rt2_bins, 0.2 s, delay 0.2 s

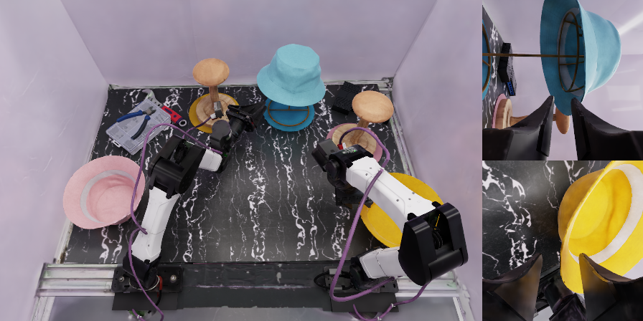R 192 -307 112, 16 -53 -83, -14 -85 51, 45. L 528 -34 144, 84 -52 15, -5 20 98, 20. Camera -156 16 958, 50 2 -86, 0 -100 -2

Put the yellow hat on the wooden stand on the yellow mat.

0 128 128 128 128 128 128 123 128 128 128 128 129 128 195
